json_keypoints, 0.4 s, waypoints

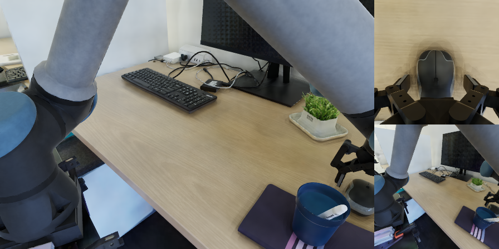R 613 -237 21, 0 0 -100, 42 -91 0, 85. Camera 163 -413 407, 31 78 -54, 93 -38 -2
{"arm": {"points": [612.7, -236.8, 140.8, 590.6, -189.7, 20.7, 634.7, -284.5, 21.0]}}

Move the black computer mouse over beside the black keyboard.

{"arm": {"points": [611.5, -235.7, 140.3, 598.4, -207.7, 20.3, 624.0, -264.1, 20.3]}}
